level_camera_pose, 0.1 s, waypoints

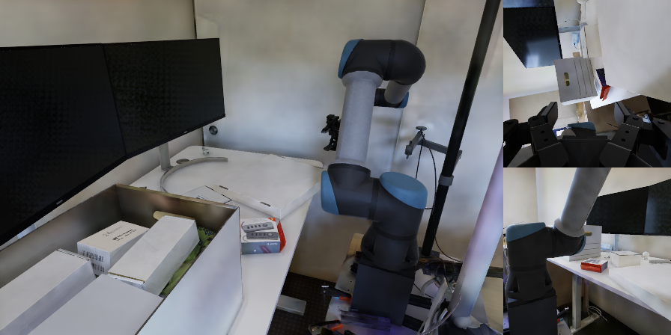R 299 406 1172, -70 20 -69, 23 97 4, 68. Camera 588, 0 41 91, 100 0 0
R575601543430520431523597504068

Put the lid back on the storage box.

R589622552437502423502600501068
